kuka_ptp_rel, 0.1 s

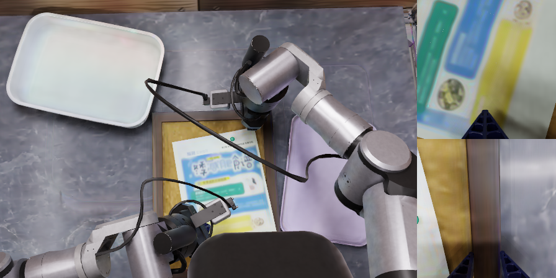R joints -72 -23 62 -47 -73 71 -143, 463 -74 30, 1 18 -98, 100 0 1, 25. L joints -21 44 -58 -137 26 76 74, 190 30 60, 18 -43 -89, -89 -46 5, 0. Camera 132 30 1123, 24 -1 -97, -4 -100 0

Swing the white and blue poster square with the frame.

R: PTP_REL {A1 -0.07, A2 -0.03, A3 0.25, A4 0.00, A5 -0.24, A6 -0.08, A7 0.03}
R: GRIP(0.0)
L: PTP_REL {A1 -1.38, A2 -1.61, A3 -1.73, A4 1.78, A5 -0.12, A6 -1.43, A7 2.66}
